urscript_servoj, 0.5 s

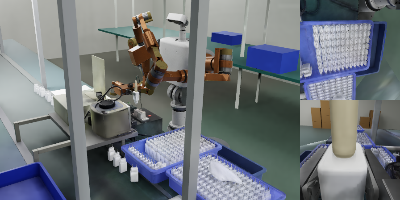R joints 86 -96 -79 -111 97 87 -75, 223 -124 267, 0 100 0, 100 0 2, 23. L joints -10 83 -45 -92 -121 115 -25, 284 119 489, -33 -3 -94, -94 -1 33, 84. Camera 1241 1540 933, -53 -78 -34, -83 56 0
servoj([1.5074, -1.6744, -1.3802, -1.9399, 1.6933, 1.5208, -1.3132]) # right
rq_move(185) # right
servoj([-0.1683, 1.4428, -0.7900, -1.5988, -2.1170, 2.0091, -0.4404]) # left
rq_move(0) # left

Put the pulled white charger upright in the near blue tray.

servoj([1.5814, -1.6761, -1.4574, -2.0038, 1.6322, 1.4329, -1.7682]) # right
rq_move(218) # right
rq_move(3) # left
